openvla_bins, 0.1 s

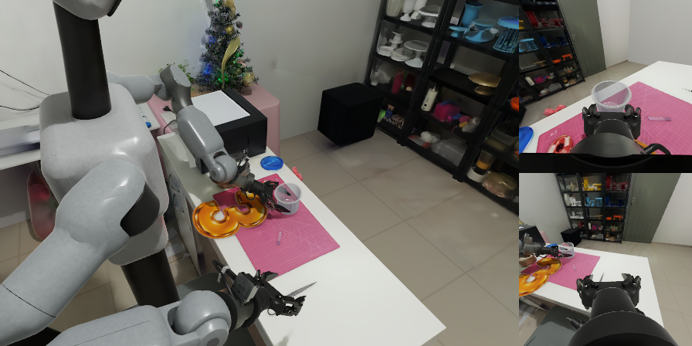R 77 281 816, 57 7 82, 72 43 -54, 89. L 112 113 1238, 86 42 29, -11 71 -69, 82. Camera 926, 0 -77 -64

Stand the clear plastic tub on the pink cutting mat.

128 128 128 128 128 128 255 128 130 129 120 122 127 214
